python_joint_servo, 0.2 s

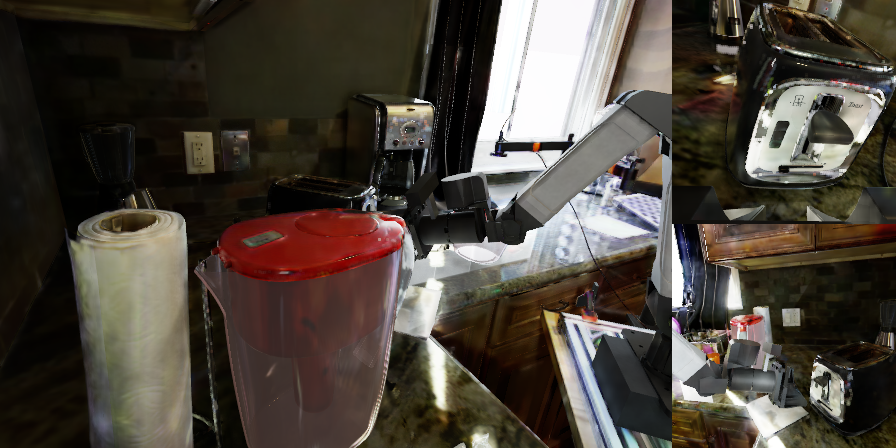R joints -7 102 45 37 8 -10, 466 -91 72, 91 -25 -33, -19 -96 22, 36. Camera 343 607 401, 31 -88 -37, -93 -35 4
arm.servo_j([-0.129, 1.783, 0.794, 0.654, 0.133, -0.183])
arm.gripper.move(0.036)

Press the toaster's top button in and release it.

arm.servo_j([-0.129, 1.759, 0.800, 0.648, 0.131, -0.178])
arm.gripper.move(0.000)
